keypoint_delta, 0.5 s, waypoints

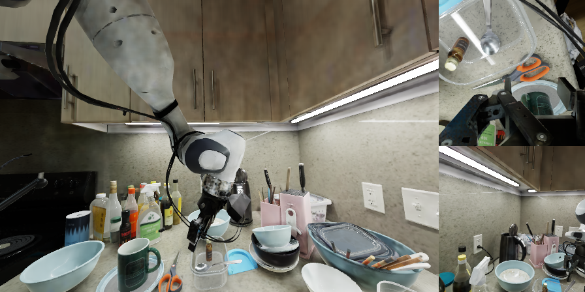R -73 257 443, -34 93 15, -37 1 -93, 58. Camera 403, 0 -8 100, 100 3 0

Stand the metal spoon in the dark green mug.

R617527509536510493517507490
